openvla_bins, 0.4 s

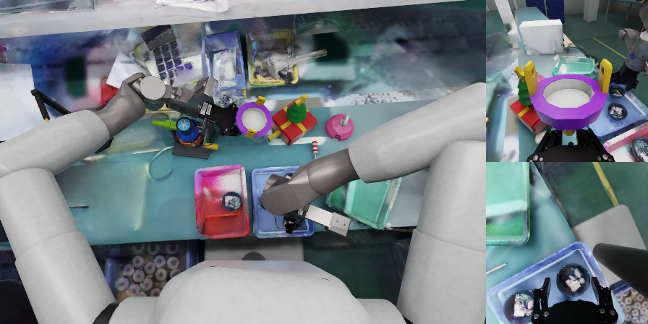R 159 162 782, 28 35 89, -43 88 -22, 69. L 13 -96 729, 91 33 25, -26 93 -25, 20. Camera 855, -4 -27 -96

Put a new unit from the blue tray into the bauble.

128 130 132 128 128 128 255 128 128 128 128 128 128 0
